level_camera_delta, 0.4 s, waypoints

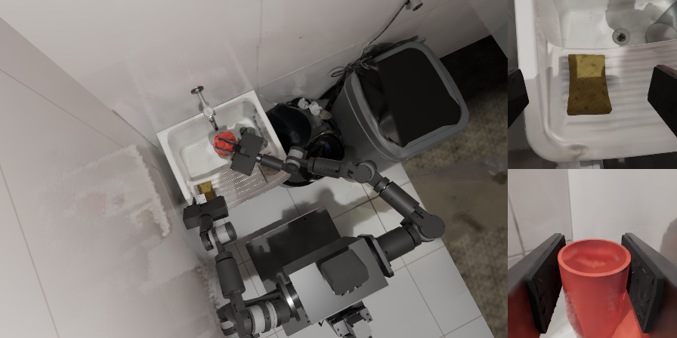R -137 1272 338, -94 3 35, 35 0 94, 32. L -195 1301 127, -16 82 55, 95 -2 31, 78. Camera 1394, 0 98 18, 100 0 0

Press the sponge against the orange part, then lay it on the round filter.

R500500500500500500483 L498586510482497494499
